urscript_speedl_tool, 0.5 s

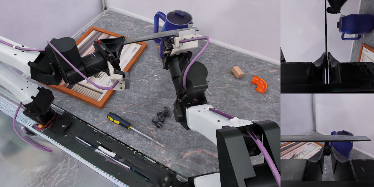R 88 430 545, -20 -29 94, 98 -6 19, 16. L -54 411 524, 83 -2 55, 2 100 1, 5. Camera 716, 0 78 62, 100 0 0

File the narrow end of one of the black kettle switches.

speedl(in_tool([0.010, -0.115, -0.006, 0.26, 0.02, 0.12]), a=5) # right
rq_move(255) # right
speedl(in_tool([-0.004, -0.001, -0.001, 0.00, 0.00, 0.00]), a=5) # left
rq_move(255) # left
